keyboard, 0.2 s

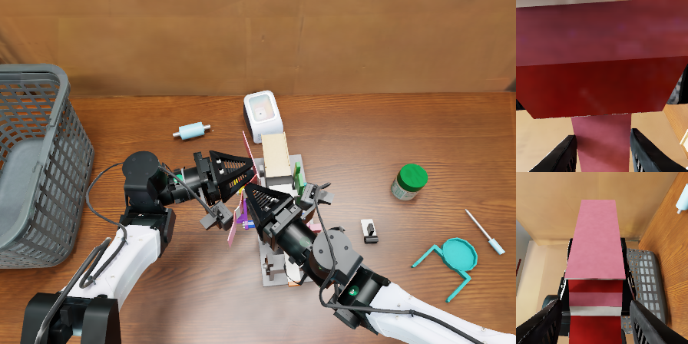R -17 584 269, -69 0 72, 0 100 0, 52. L -27 583 325, 96 -1 28, 1 100 1, 39. Camera 866, -1 88 48, 100 1 0

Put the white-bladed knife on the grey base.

R> a1 w2 x1 L> x39
